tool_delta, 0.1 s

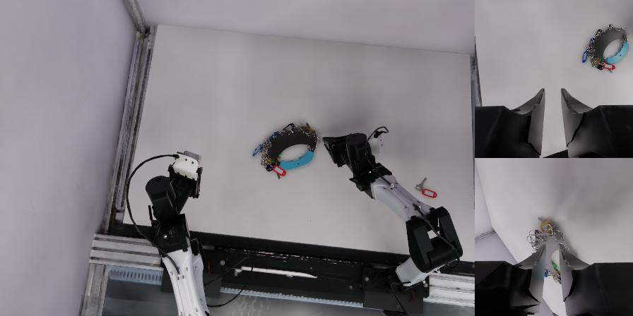R 289 1310 364, -14 71 69, 34 69 -64, 14. L -117 1137 244, 34 43 84, 93 -2 -36, 19. Camera 1369, 0 97 23, 100 0 0

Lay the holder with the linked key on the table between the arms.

R501470492512499503501 L500500500500500500501
